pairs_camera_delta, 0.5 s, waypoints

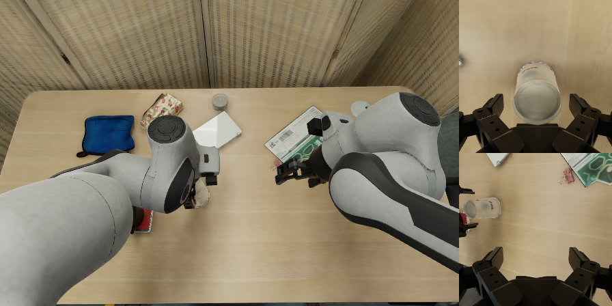R 156 68 709, -38 41 83, 92 12 36, 85. L -105 96 839, 3 43 90, 6 90 -43, 85. Camera 880, -1 -42 -91

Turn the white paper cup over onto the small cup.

R: position x=+1 y=-1 z=+0 rotation rx=+0.1 ry=+0.1 rz=+0.0 grip=+1 | L: position x=-11 y=-21 z=-45 rotation rx=+0.2 ry=+0.8 rz=-0.4 grip=+1
